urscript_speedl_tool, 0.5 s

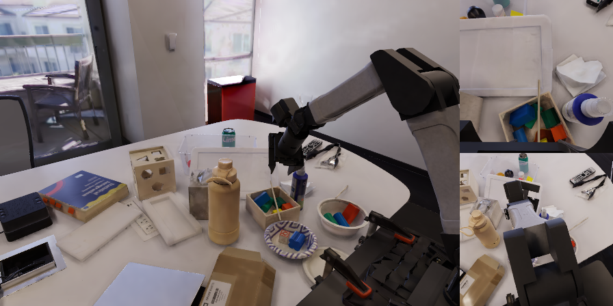R 166 448 764, -7 77 63, 100 8 1, 51. Camera 625, 1 45 89, 100 -2 0

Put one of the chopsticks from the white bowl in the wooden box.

halt
